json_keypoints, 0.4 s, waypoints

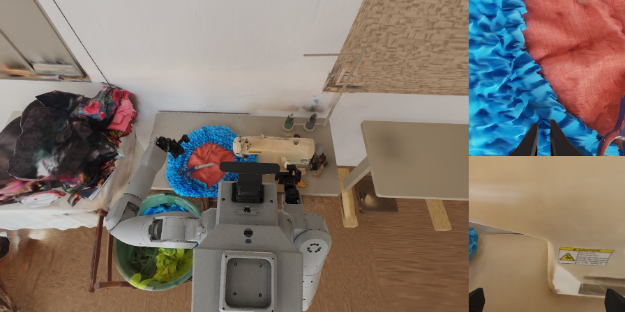R 441 -249 146, 92 -1 -38, -1 -100 1, 89. L 562 351 88, 26 -37 -89, -82 -57 0, 9. Camera -185 41 1474, 47 0 -88, 2 -100 1
{"right": {"points": [330.5, -247.8, 192.0, 441.8, -194.4, 145.6, 440.9, -303.7, 146.7]}, "left": {"points": [531.7, 396.1, 194.6, 550.6, 343.2, 87.6, 574.3, 359.8, 87.5]}}

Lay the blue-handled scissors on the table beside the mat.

{"left": {"points": [494.4, 339.1, 195.0, 485.8, 282.2, 84.3, 547.0, 311.5, 85.3]}}
